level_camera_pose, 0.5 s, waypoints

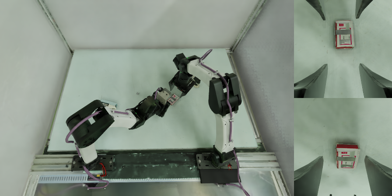R 173 824 491, 3 100 8, 75 3 -66, 67. L 87 799 399, 64 41 65, 71 0 -70, 50. Camera 867, -1 88 48, 100 1 0
R543706373503600508575503434067 L522700350564541565571500430050

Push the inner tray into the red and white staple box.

R543698370501600507576504435068 L522700350564541565571500429050
